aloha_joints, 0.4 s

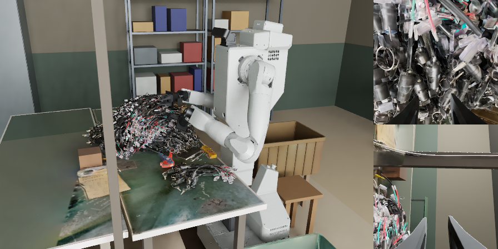R joints 29 -23 -14 135 56 22 19, 442 -231 303, 86 50 -2, 1 2 100, 23. L joints 23 30 -61 -121 102 42 -47, 353 -143 140, 14 -69 -71, -50 -67 55, 35. Camera 956 1706 881, -32 -88 -34, -94 34 0
[0.400, 0.518, -1.058, -2.111, 1.783, 0.738, -0.823, 0.39, 0.515, -0.395, -0.242, 2.356, 0.978, 0.381, 0.325, 0.26]

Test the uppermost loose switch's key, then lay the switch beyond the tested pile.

[0.407, 0.504, -1.072, -2.082, 1.771, 0.738, -0.804, 0.40, 0.515, -0.395, -0.243, 2.356, 0.978, 0.381, 0.325, 0.26]
